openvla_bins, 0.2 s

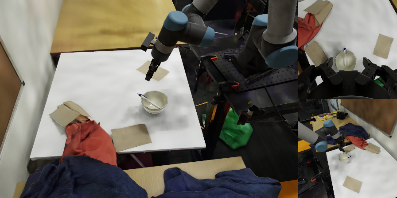R 10 -117 1067, -31 56 77, 33 -70 63, 85. Camera 912, 0 -69 -72

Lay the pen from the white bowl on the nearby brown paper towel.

132 145 139 130 121 134 255
